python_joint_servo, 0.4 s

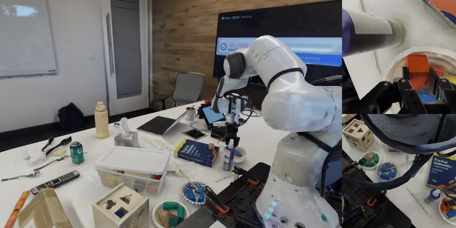R joints -31 61 -18 -87 19 119 63, 394 -399 69, -30 31 -90, 80 -43 -41, 30. Camera -93 563 667, 69 -64 -35, -67 -74 4
arm.servo_j([-0.533, 1.058, -0.307, -1.515, 0.323, 2.074, 1.101])
arm.gripper.move(0.030)

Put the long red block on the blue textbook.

arm.servo_j([-0.414, 0.729, -0.367, -1.756, 0.251, 2.043, 1.157])
arm.gripper.move(0.000)
